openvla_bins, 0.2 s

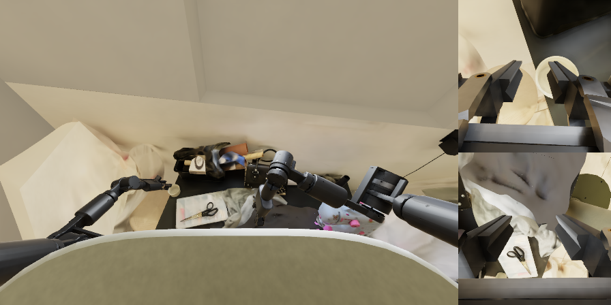R 126 289 734, -6 63 77, 2 77 -63, 55. L -405 206 1017, 26 16 95, 88 35 -31, 34. Base. Camera 982, 0 -67 -75

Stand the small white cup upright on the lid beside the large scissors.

128 128 128 128 128 128 182 128 141 134 126 128 128 118 128 128 128
